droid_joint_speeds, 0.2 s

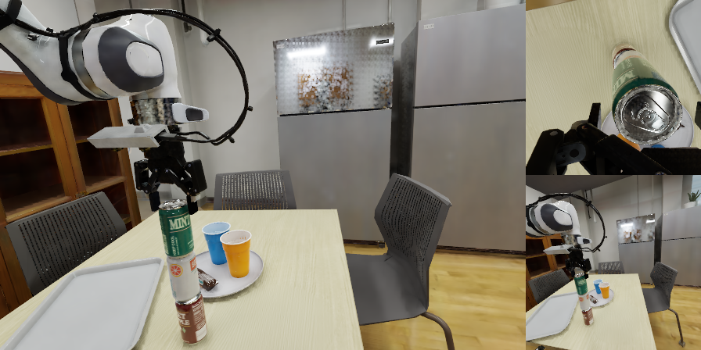R joints -9 -16 9 -146 3 131 1, 429 6 297, 1 0 -100, 8 100 0, 86. Camera -16 -327 485, 93 30 -24, 28 -96 -8

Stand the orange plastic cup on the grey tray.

[-0.02, -0.03, -0.01, 0.24, -0.01, -0.28, -0.02, 0.00]
